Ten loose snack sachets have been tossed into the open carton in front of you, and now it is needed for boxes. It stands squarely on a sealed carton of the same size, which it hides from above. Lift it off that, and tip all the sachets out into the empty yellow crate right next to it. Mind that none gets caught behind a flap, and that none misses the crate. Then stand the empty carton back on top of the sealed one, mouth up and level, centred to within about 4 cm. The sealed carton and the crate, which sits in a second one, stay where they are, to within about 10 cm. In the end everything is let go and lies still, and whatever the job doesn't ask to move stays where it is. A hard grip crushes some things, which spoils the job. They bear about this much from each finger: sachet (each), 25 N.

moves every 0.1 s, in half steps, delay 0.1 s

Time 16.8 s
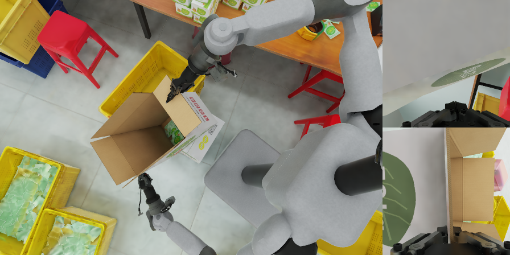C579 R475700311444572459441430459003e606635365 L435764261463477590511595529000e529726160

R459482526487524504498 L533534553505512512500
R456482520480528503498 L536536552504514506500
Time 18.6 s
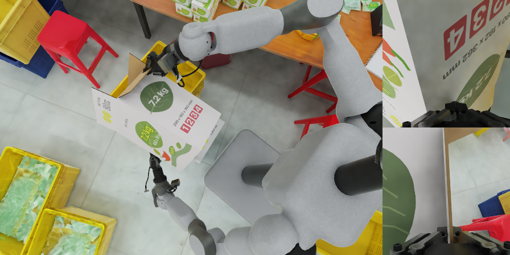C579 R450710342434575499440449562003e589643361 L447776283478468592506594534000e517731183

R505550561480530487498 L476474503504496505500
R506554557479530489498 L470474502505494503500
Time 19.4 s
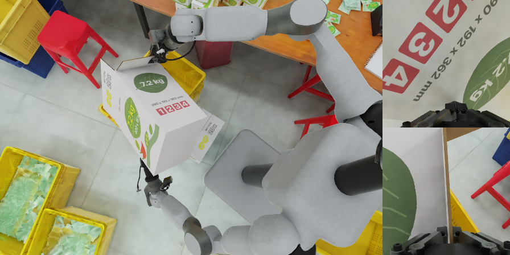C579 R451729362444583496467482593003e583649358 L435768284473466590500593536000e513728186

R518566534470522493498e486518493 L455458522504494505500
R516564531469522495498 L453454525504494505500
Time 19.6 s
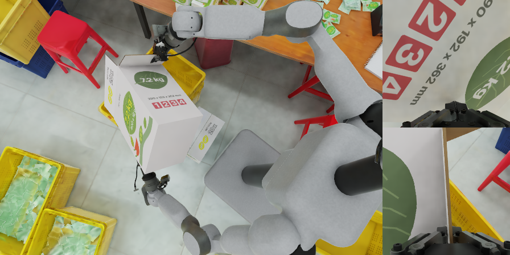C579 R452734365445583491474493596003e582652358 L430766286471465589498593536000e511728188

R518568525468522497498 L453454530504492505500
R517566520468520497498 L456454529504492506500
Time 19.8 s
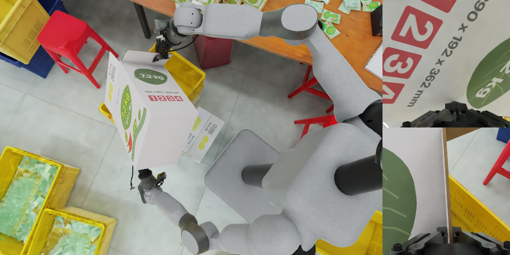C579 R453740369445582487482504598003e581655358 L426762288469464588496593536000e510727190

R513542509479510496498e487512491 L473466522503496504500
R510534503483510498498e485502490 L477470522504498502500
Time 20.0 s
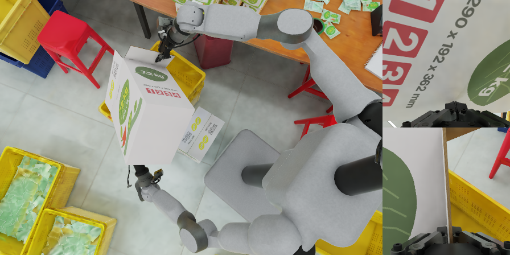C579 R454745371444581482489514598003e580659357 L422759290467464587494593536000e508727192

R509532500483510498498 L479474523504498502500
R510534503483510498498 L478472525501498503500
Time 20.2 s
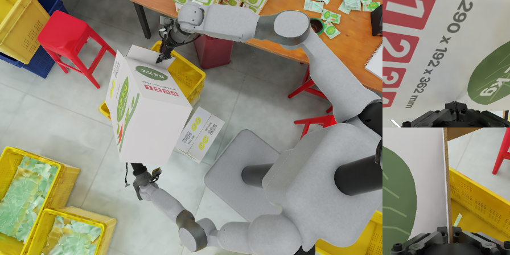C579 R455747371444581480492518598003e579659357 L420758291466463587493593537000e508726193

R510530498488506498498 L484480519
R505520494489504499498 L488480514502498501500
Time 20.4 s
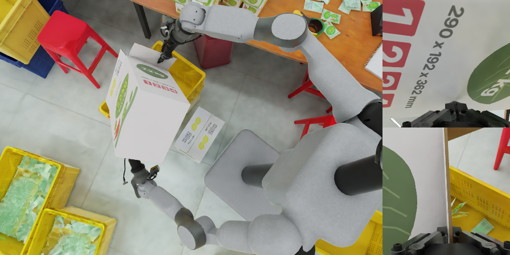C579 R456751373443579478497525597003e578662356 L417755294466463586492593537000e507726195

R504516493489504499498e485500490 L489484512
R504516493492502498498e485496490 L494486512504498502500e487492507
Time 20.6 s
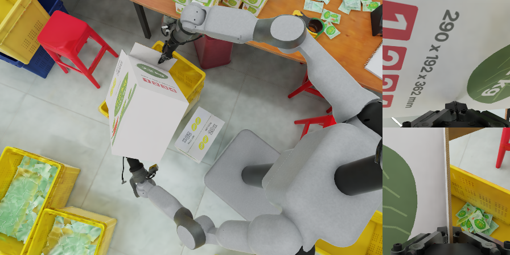C579 R456752372443579477498527596003e578663356 L416754294465463586492593537000e506726195

R504512497495500497498 L496488512e487490507
R504510497494502499498 L500494513
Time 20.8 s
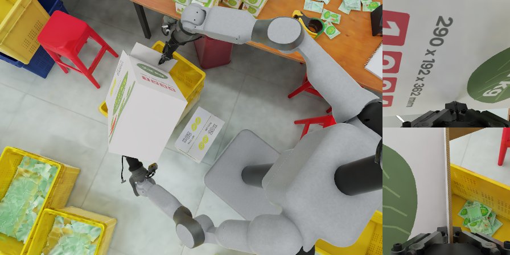C579 R456753372443578475500530595003e577663355 L414753295464462585492592538000e505725196

R504512493494502499498 L497494510
R504512493494502499498 L497494510
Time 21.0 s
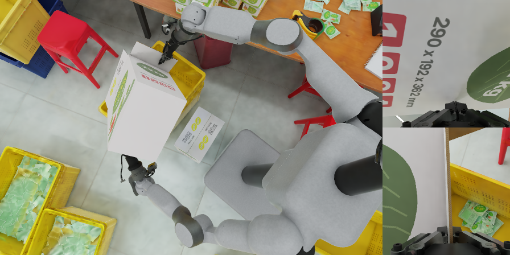C579 R456754373443578474501532595003e576664354 L414752296464462585491592538000e504724197

R505510494e490496493 L499492511499500502500
R504508493e491492495 L500494509
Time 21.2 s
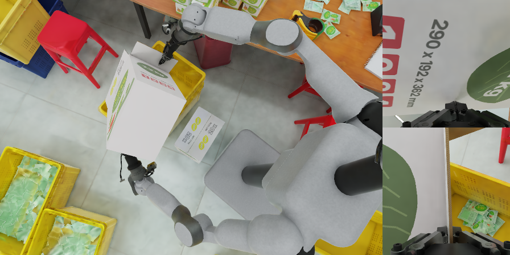C579 R456755373442577474503534594003e576664354 L413752297464462585491592537000e504724197

R501502494 L502496505
R500502491 L503496504
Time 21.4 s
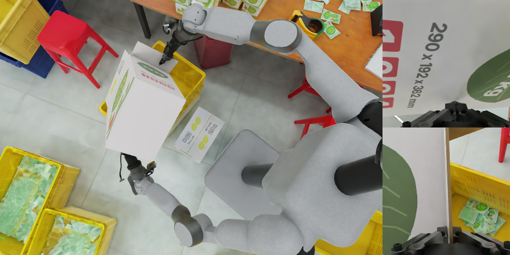C579 R457755373442577474503534594003e575664354 L413752297464462585490592537000e504724197

R502502492 L503496504
R502504492 L504496505
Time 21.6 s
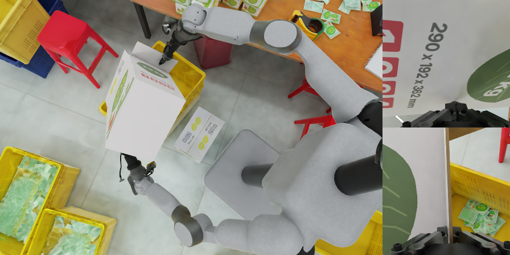C579 R456755373442577474503534594003e575664354 L413752297464462585490592537000e504724197

R502504492 L504496505
R501502494 L503496504
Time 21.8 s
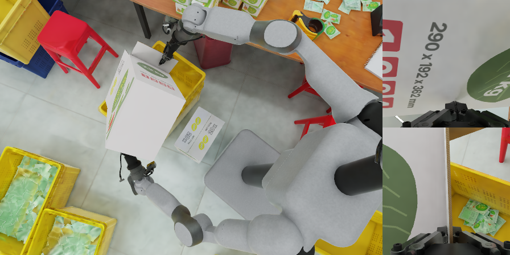C579 R457755373442577473503534594003e575663354 L413752297464462585490592537000e504724197

R501502494 L503496504
R501502494 L503498504
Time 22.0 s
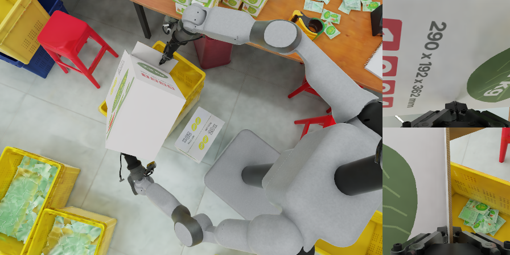C579 R457755373443577473502534594003e575663354 L413752297464462585490592537000e504724197

R499502493 L503498504
R498500495
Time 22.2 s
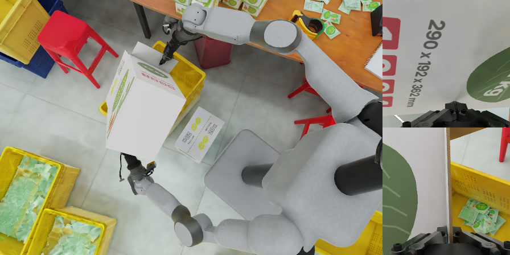C579 R457755373443578473502534594003e575663354 L413751297464462585490592537000e504724197

R498500495
R498500495
R498500495
R499500497
R499500497
R498500495
R498500495
R497500496
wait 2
R500500496
R500500496
R496488494502496501498 L508508493
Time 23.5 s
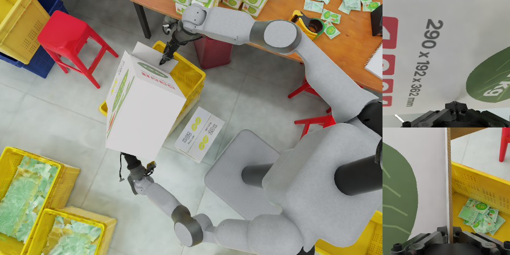C579 R457755373443578473502534594003e575663354 L413751297464462585490592537000e504724197

R493478492506492501498 L516514486499504497500
R493462487513486500498 L528524476499506497500
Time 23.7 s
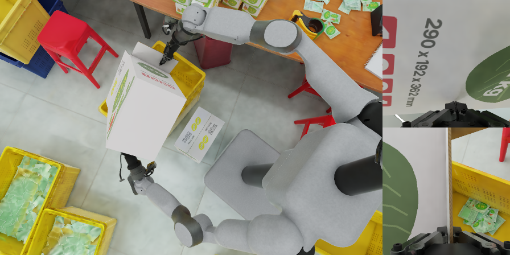C579 R457755372443578474501533595003e575662354 L414751296465461585490592538000e504724196

R490454484518482500498 L534532468499506497500
R490444479521478502498 L544540467497508496500
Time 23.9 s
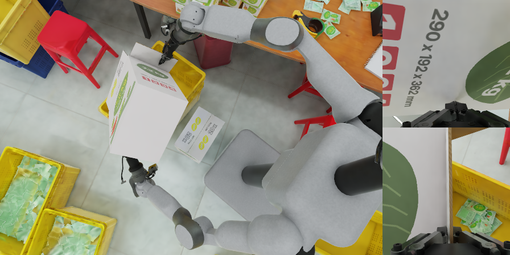C579 R457752372445579474497529596003e575660354 L415753294466462586491592538000e505724195

R492442476524476501498 L550542465496510495500
R491438466524476501498e495422488 L552544464496510495500
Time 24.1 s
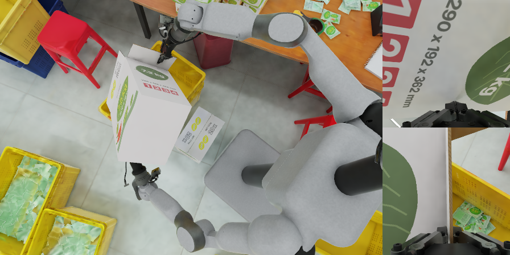C579 R456746370447581477488519597003e575653354 L421757290468463587494593537000e506725191

R490440463524474501498e493422483 L553542467496510494500
R492442460527472500498 L551542470496510494500
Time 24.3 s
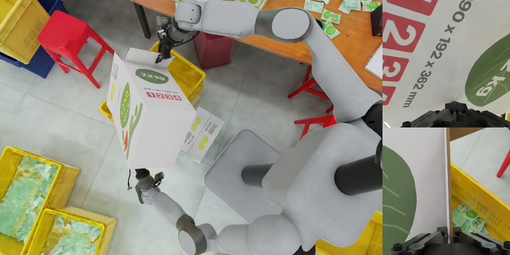C579 R455740367448583480479510597003e575645353 L426761287470465589496593536000e508725188

R492444455526472502498 L550538474496510494500
R492448451523472503498 L548534477496508494500
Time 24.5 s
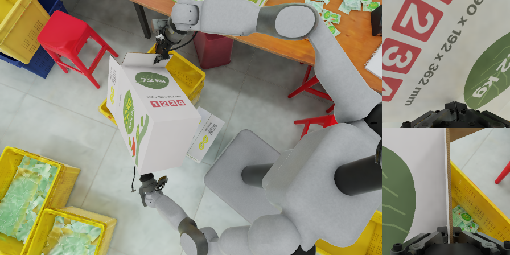C579 R454734363450585483470501595003e575638351 L431766284473467590500594534000e509726185

R494452450522470505498 L548532477496508494500
R495454448521468507498 L546530481498510495500
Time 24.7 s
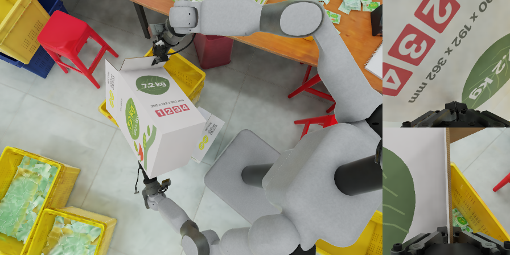C579 R454730359450585485462494592003e575634350 L434769282474469591502594533000e510726183

R496456446521468507498 L542528484497508496500e500496487
R497458445520468506498 L535528484496506495500
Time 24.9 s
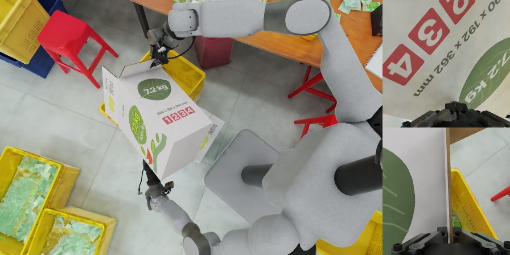C579 R454724353450585486450484585003e576627348 L441773281478470593506595532000e511726181

R499462445519468507498 L535526484496508495500
R502464447518466509498 L530520486497506496500
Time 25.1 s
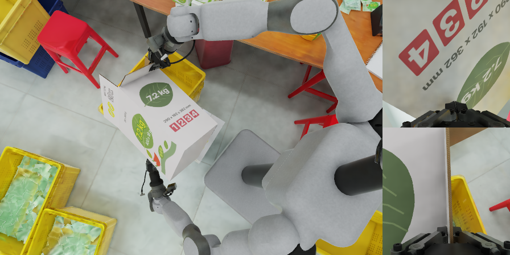C579 R454720347450585486440477577003e576623346 L445776279480473594508595529000e512726179

R504466448516466508498 L523518485497504496500
R508470450515466510498e522488509 L519516485497504496500
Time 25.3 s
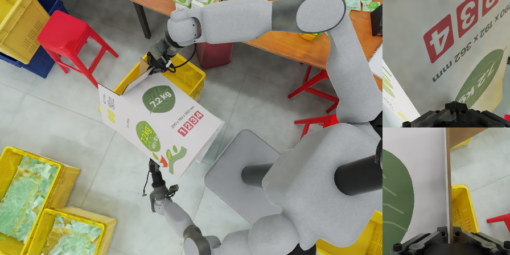C579 R454717341449585485432471567003e578619345 L448778279482474595510596528000e512726178

R507472452515466510498e524494515 L515514483497504496500
R510476454511466510498 L508510480497502496500
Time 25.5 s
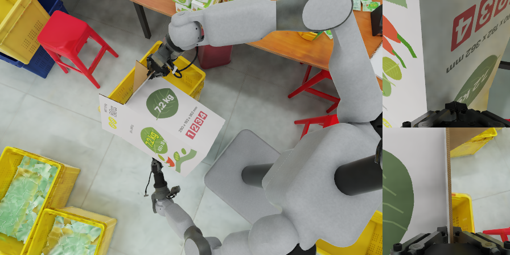C579 R455714336448584483425465556003e579617345 L451780278484476596512596526000e513725177

R511476452511466510498 L505508478496502498500
R515478458511466510498 L500506478496502500500
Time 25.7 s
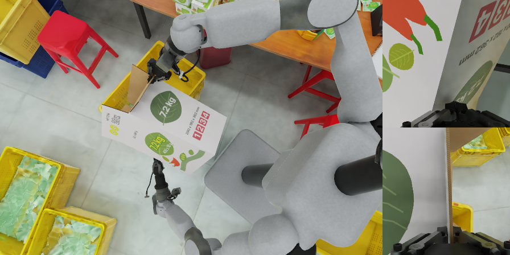C579 R456713331448583480420462546003e581617346 L452782277485477596513596525000e513725177

R515480458510466512498 L497506476
R520484461508466511498e524504519 L491504470496500500500
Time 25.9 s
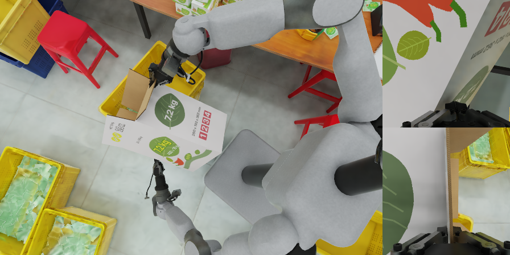C579 R459710325449582476415457531003e583614346 L453783275486479597514596523000e512725175

R522486462511466510498e523508521 L488506467495500502500
R523488460509466509498 L480504460494498504500
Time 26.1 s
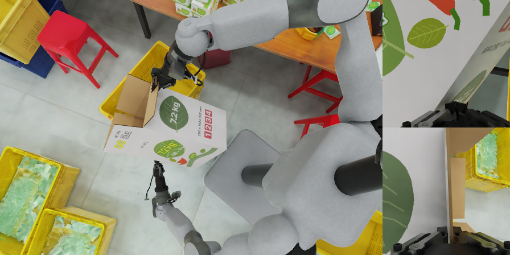C579 R462709320450582472413453518003e585614347 L453783273487481597514597521000e512724174

R526490459511466510498 L476504459492496503500
R527492465513468509498 L470502458492496503500e485478481
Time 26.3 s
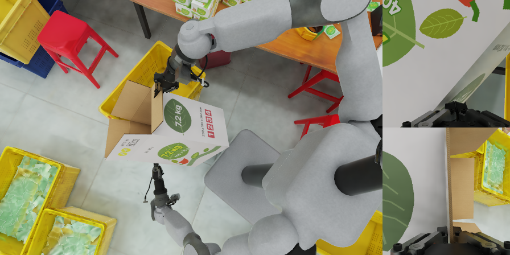C579 R464709316452582469413451507003e586615348 L452784271488482598513597520000e512723173

R523492469516468508498 L468500457494496504500e485480486
R523498473519470507498 L469502459494496504500
